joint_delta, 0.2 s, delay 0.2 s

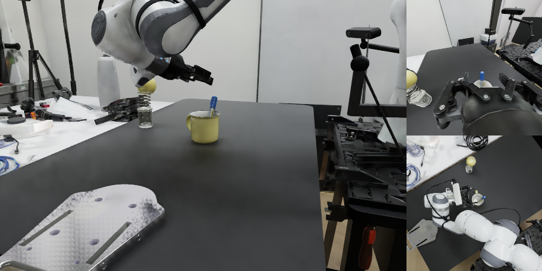R joints 20 50 7 -75 -46 70 -34, 567 57 188, -32 -87 -38, -94 35 -2, 88. Camera 255 865 283, 34 -90 -29, -94 -35 0

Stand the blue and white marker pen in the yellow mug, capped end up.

R500493503493501496496500
